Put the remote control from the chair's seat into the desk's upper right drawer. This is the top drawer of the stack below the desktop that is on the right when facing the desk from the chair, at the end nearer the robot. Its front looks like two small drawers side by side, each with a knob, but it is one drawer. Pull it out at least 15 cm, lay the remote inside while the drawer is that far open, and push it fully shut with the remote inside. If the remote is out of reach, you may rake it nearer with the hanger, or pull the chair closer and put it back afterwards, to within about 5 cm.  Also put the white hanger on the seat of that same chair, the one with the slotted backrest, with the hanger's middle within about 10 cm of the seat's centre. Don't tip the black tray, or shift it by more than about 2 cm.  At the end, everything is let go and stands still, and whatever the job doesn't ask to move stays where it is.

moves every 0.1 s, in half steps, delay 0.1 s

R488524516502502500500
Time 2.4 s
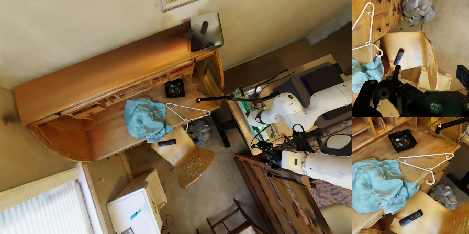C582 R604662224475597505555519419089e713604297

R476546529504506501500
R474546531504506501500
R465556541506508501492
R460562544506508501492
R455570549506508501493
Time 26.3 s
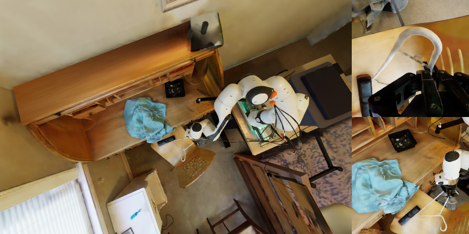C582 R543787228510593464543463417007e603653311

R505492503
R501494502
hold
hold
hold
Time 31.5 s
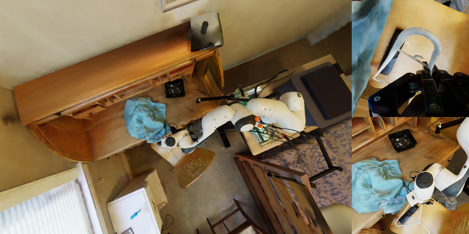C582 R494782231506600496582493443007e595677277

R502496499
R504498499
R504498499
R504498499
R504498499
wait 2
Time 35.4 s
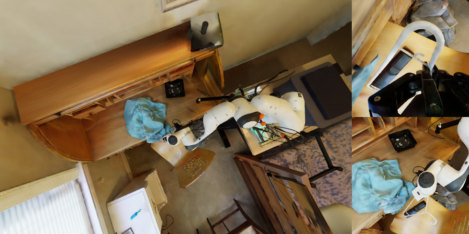C582 R511787245521598508585486449007e595668282

R499498498
R497498497
R497500495
R499500496
R499500496
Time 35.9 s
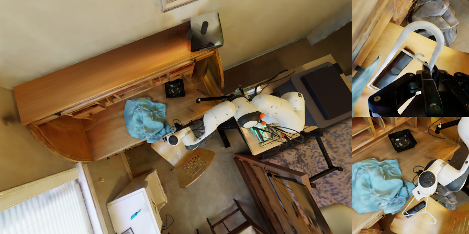C582 R511786245520598509584487448007e595667283

hold
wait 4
R504500501501496494493
R508496500505494489493
R513492499508492483493
R513490497509488482493
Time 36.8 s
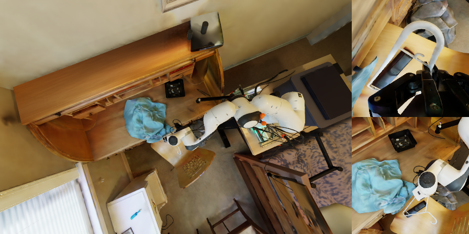C582 R512785245522597510584487448007e595667282

R528498496506490483493
R542506496504492484493
R555514501501494488493
R565514505500496490493
R556508505500498492493
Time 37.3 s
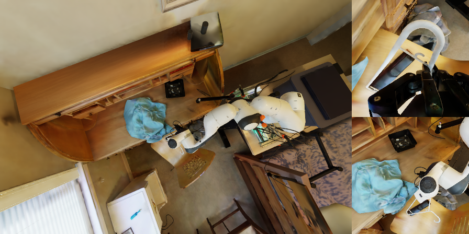C582 R516785244527595514585483450007e595667280

R554502507
R554498507
R552498506
R546498507
R542498506
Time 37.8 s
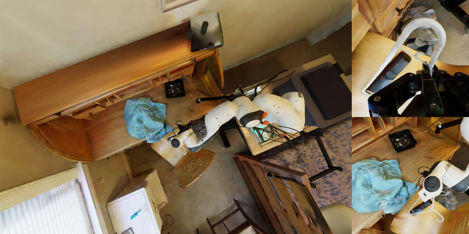C582 R523786244529595514585481450008e596663283

R537498507
R535498507
R534498506
R534496506
R529496507
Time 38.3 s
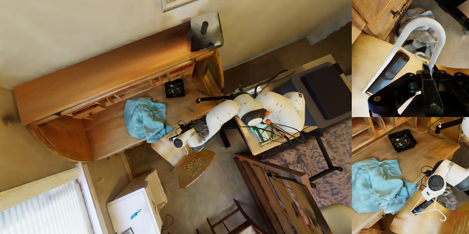C582 R528787245530595514585481451008e596660285

R523496508
R517496506
R511496505
R509496504
R507496504
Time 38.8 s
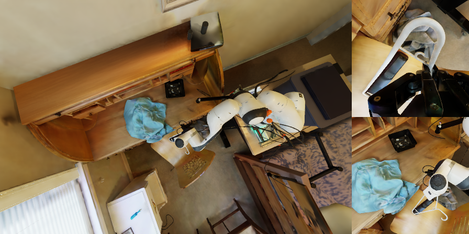C582 R530786245530594514585480451007e597658286

R505498503
hold
hold
hold
hold
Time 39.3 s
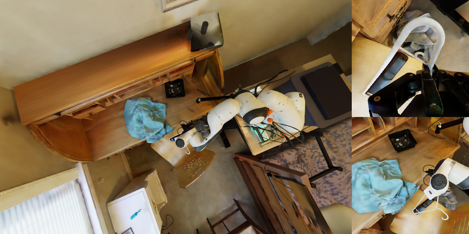C582 R531786245530594514585480451007e597657287

hold
R490472491500502502493
R481442483
R482468465498506518493
R489504452495510530493
R500548451495510536493
